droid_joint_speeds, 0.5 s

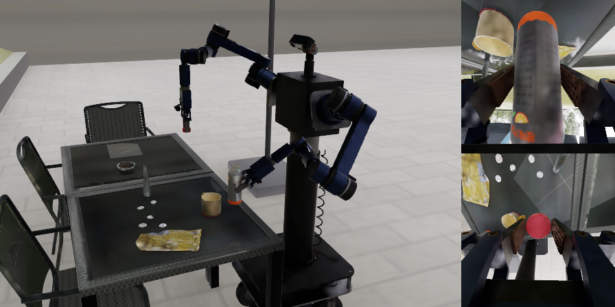R joints 24 63 -69 -65 -92 -115, 487 -160 365, 1 0 -100, -8 -100 0, 38. L joints 53 71 -121 23 98 76, 360 153 175, 82 -10 -56, 12 99 0, 56. Camera 941 1675 922, -32 -88 -34, -94 34 0

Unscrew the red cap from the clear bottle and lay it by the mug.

[0.00, 0.00, 0.00, 0.00, 0.00, 0.00, 1.00, 0.13, -0.05, -0.05, 0.11, 0.10, -0.05, 0.78]
